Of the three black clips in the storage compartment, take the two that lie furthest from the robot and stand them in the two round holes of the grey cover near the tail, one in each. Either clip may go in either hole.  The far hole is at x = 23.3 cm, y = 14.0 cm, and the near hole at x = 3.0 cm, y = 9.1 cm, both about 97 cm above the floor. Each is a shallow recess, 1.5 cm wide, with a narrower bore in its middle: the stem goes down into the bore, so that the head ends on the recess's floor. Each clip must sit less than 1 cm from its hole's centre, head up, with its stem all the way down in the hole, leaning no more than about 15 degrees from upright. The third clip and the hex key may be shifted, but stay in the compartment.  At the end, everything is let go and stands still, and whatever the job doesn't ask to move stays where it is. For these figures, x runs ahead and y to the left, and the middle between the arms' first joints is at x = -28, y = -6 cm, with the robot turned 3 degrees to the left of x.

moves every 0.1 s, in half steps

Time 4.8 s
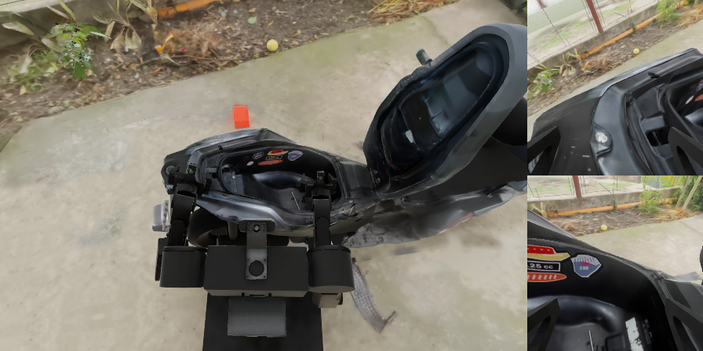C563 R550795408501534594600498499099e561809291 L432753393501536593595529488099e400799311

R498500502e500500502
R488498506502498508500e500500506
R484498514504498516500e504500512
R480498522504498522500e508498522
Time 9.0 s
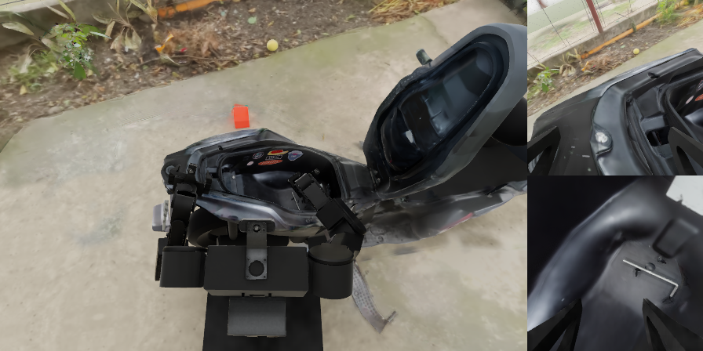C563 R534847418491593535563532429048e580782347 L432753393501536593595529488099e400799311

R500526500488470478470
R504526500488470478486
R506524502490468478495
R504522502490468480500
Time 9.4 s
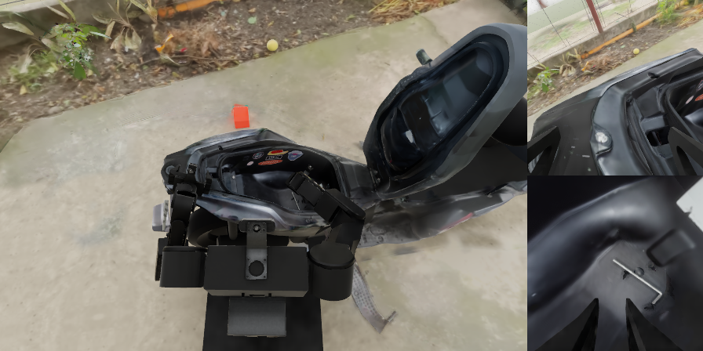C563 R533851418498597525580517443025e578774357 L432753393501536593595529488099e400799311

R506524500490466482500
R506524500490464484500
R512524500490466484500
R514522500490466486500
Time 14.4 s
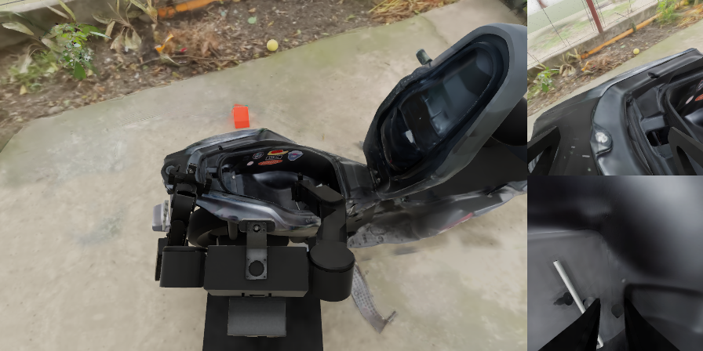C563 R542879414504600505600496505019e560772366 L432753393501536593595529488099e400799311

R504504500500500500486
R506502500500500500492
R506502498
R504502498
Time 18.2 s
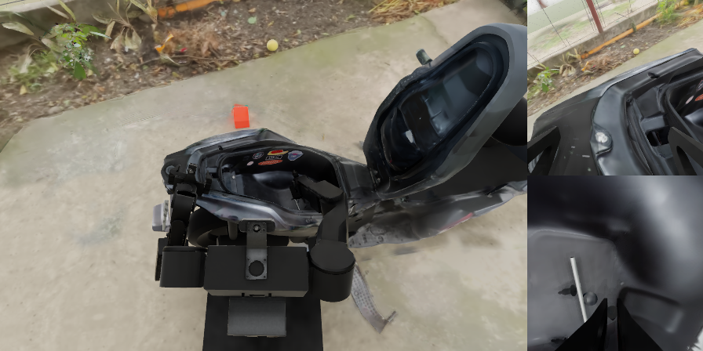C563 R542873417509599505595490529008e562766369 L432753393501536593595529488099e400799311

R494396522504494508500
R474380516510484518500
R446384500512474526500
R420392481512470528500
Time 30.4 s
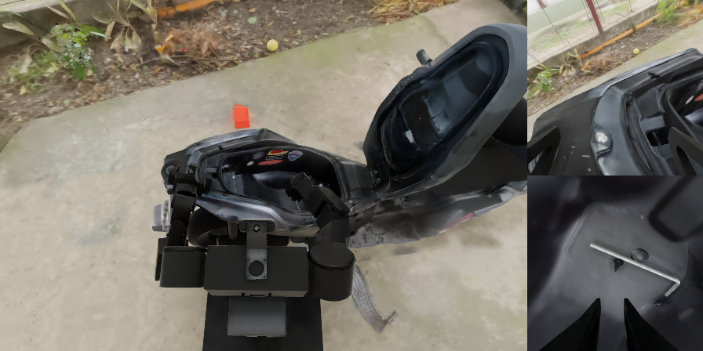C563 R529870412479598500566514426021e565777361 L432753393501536593595529488099e400799311

R514520506498510498500
R512516508500508498500
R510512508500508500500
R510508506500508500500
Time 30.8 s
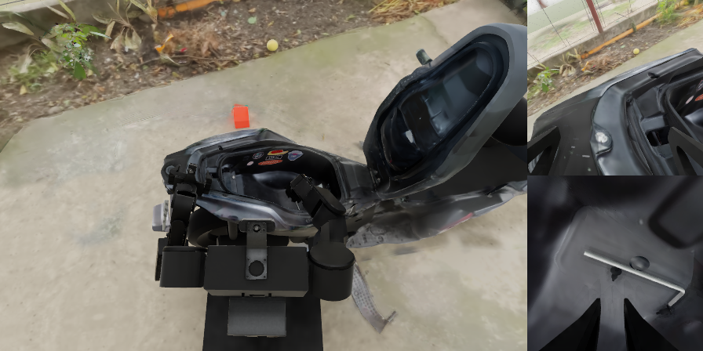C563 R529873413479598500564513425021e562778361 L432753393501536593595529488099e400799311

R512508504500508498500
R510512504500508498500
R506510506500508500500
R506504506498506500500
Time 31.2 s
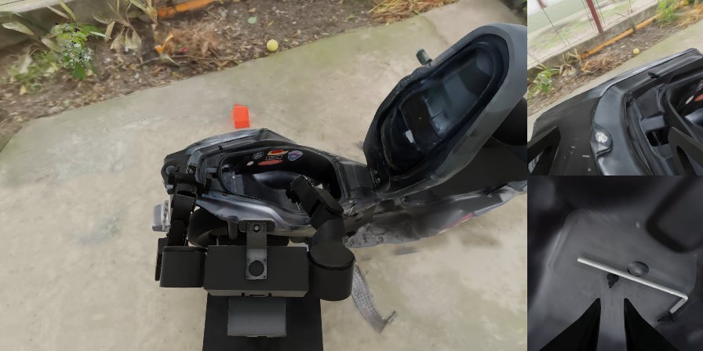C563 R529876412479598500563513423021e560778361 L432753393501536593595529488099e400799311

R510498506
R512496508
R510494510
R510494510
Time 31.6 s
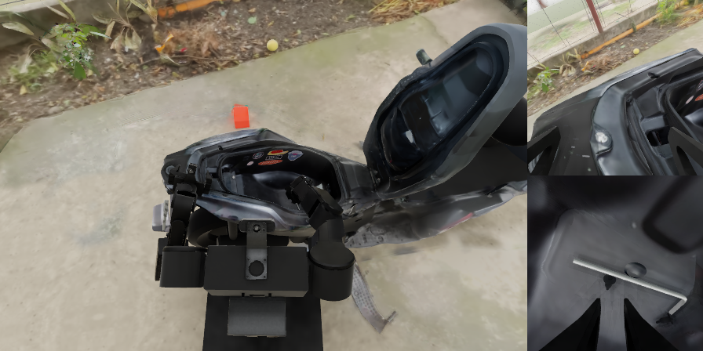C563 R529876412480598499562513423021e559778361 L432753393501536593595529488099e400799311

R508494508
R506496508
R504496506
R504496506
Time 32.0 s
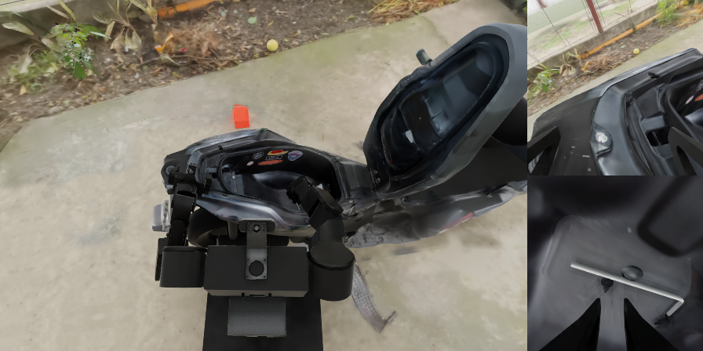C563 R530876412480598499561512422021e559778362 L432753393501536593595529488099e400799311

R498494506
R500496504
hold
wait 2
R498502506500504500505
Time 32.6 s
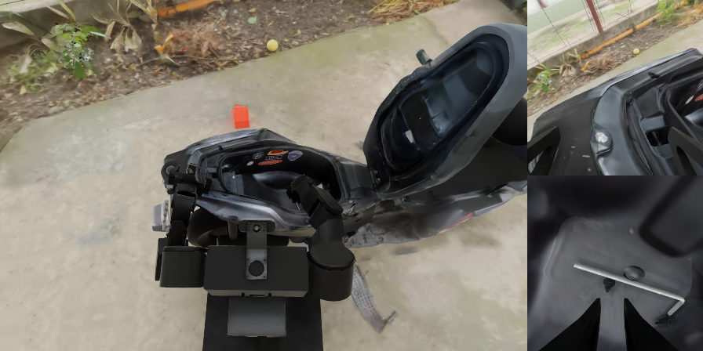C563 R530876413480598500561512422022e559778362 L432753393501536593595529488099e400799311

R496504512500508502505
R494506512498510502500
R494510504
R498514498
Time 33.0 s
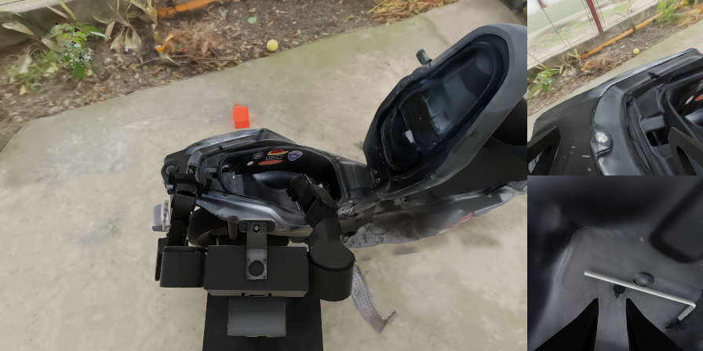C563 R530877415479598501558513420025e555776364 L432753393501536593595529488099e400799311

R502512494
R504508494
hold
R494500500
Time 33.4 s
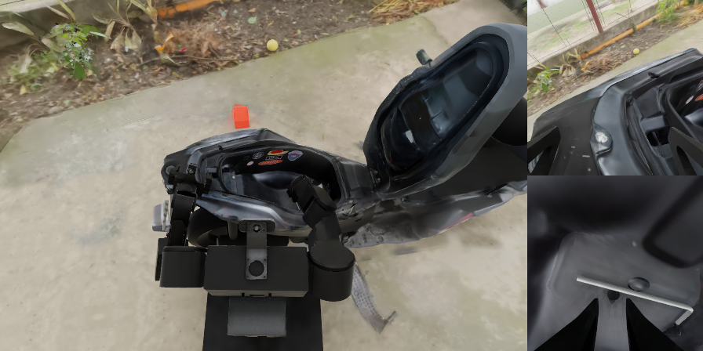C563 R531878415480598500557512419025e554776364 L432753393501536593595529488099e400799311

R494500500
R494500500
R496502498
hold
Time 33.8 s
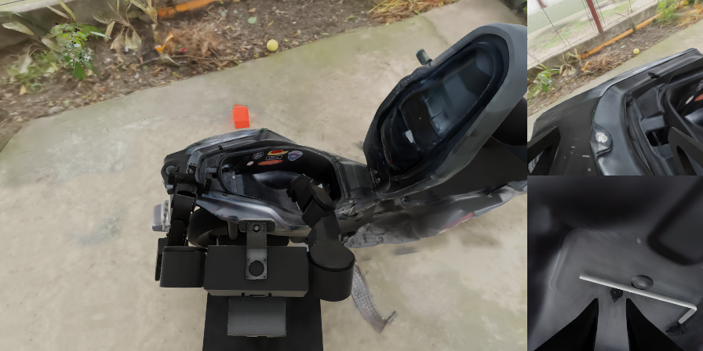C563 R530878415479598500557513419025e553776364 L432753393501536593595529488099e400799311

hold
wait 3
R498504498
R498506496
R502506496
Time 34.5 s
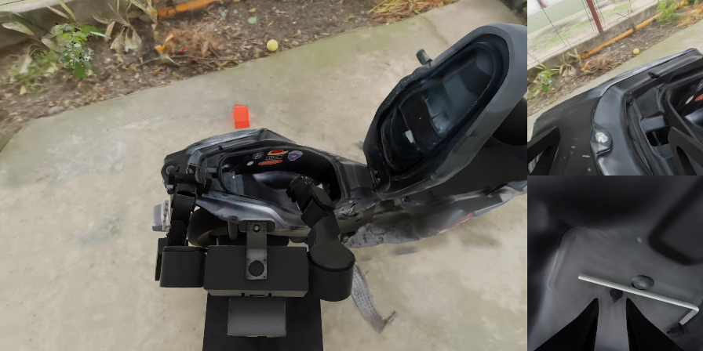C563 R529878415479598501557513419025e552776364 L432753393501536593595529488099e400799311

R504504500
R510504502502502496500
R514502508506502492500
R514500508506500492500
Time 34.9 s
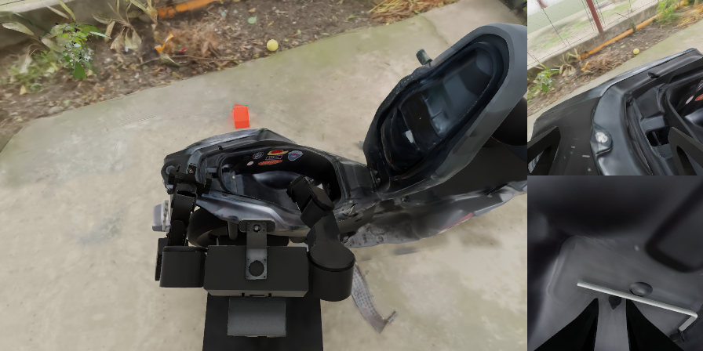C563 R530879416482598503557513419025e552776365 L432753393501536593595529488099e400799311

R510502508504500494500
R516502508506502492500
R522504504504502492500
R506502500
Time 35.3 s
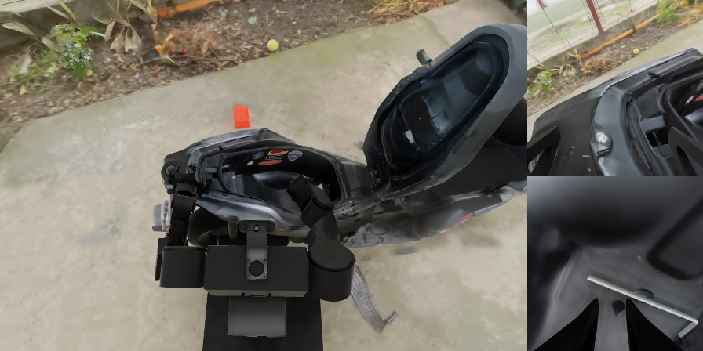C563 R532879417486599506557513419025e551776365 L432753393501536593595529488099e400799311

R508502500
R508502498
R508502496
R508502496
R508502498
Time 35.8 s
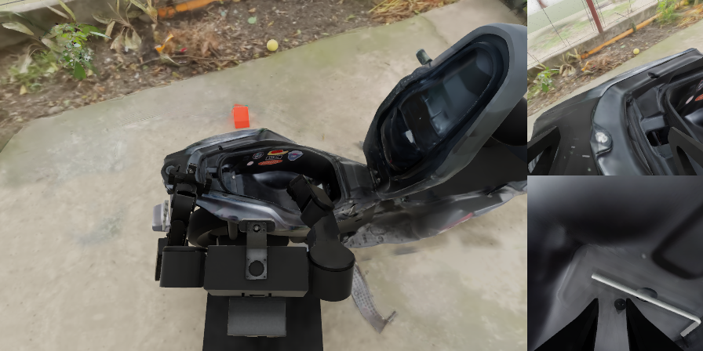C563 R532879418485599506558514420025e552776365 L432753393501536593595529488099e400799311

R510502498
R508504496
R504502498
R500502496
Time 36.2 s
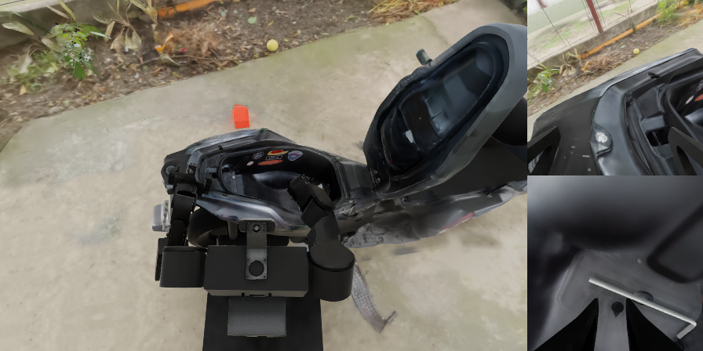C563 R533879418486599506558513419025e552776365 L432753393501536593595529488099e400799311

R500502496
hold
hold
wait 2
R502500502500500500491
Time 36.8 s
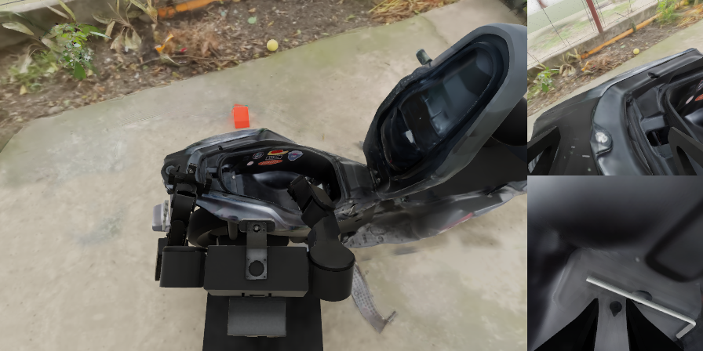C563 R532879417486599506558513419023e553776364 L432753393501536593595529488099e400799311

R504502502502500498491
R506502502502500498495
hold
R502502498
